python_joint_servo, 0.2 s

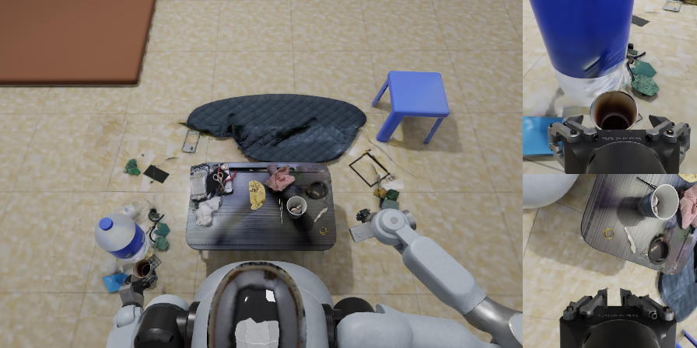R joints 60 -7 -111 130 -18 -18 -62, 352 -343 455, 35 -1 -94, 88 34 32, 19. L joints 101 -60 -38 -71 -39 -3 7, 241 529 90, 69 18 -70, 26 -97 1, 100. Camera -16 -11 1585, 44 1 -90, 1 -100 -1
right.servo_j([1.040, -0.114, -1.929, 2.277, -0.309, -0.316, -1.087])
right.gripper.move(0.019)
left.servo_j([1.770, -1.055, -0.663, -1.239, -0.673, -0.058, 0.115])
left.gripper.move(0.100)

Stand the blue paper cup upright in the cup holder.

left.servo_j([1.685, -1.054, -0.633, -1.146, -0.659, -0.067, 0.131])
left.gripper.move(0.101)
